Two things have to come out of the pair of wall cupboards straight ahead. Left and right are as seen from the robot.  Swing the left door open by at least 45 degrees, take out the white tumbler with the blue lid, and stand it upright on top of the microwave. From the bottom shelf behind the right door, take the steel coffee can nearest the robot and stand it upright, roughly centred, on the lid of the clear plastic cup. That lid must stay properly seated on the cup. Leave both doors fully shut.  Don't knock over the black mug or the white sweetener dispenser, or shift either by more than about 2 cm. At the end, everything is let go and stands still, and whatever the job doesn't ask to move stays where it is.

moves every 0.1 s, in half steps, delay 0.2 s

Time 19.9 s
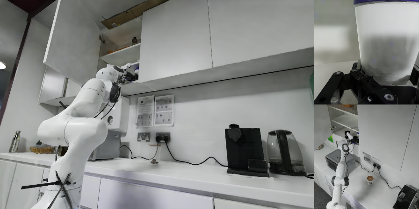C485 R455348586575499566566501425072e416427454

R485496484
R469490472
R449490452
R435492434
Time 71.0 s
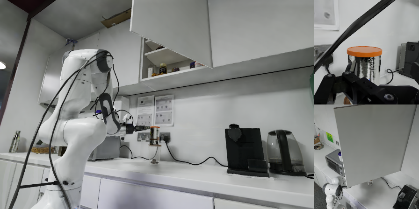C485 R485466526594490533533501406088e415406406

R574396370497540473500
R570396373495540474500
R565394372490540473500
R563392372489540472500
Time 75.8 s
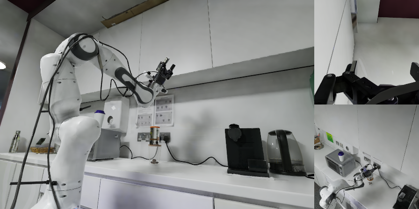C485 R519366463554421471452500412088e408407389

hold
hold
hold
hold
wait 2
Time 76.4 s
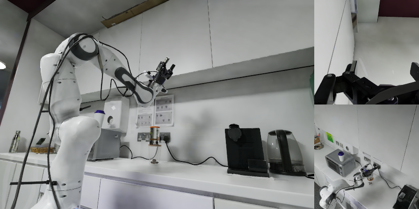C485 R519366463554421470452500412088e408407389

hold
hold
hold
hold
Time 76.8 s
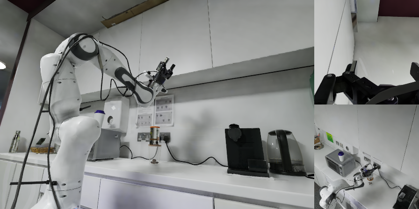C485 R519366463554421470452500412088e408407389

hold
hold
hold
hold
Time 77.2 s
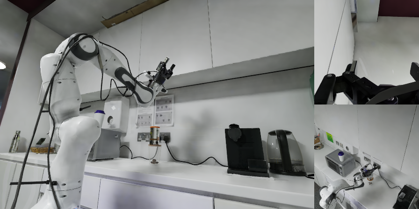C485 R519366463554421470452500412088e408407389

hold
hold
hold
hold
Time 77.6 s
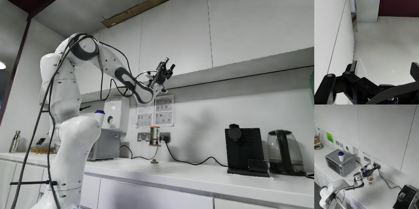C485 R519366463554421470452500412088e408407389

done
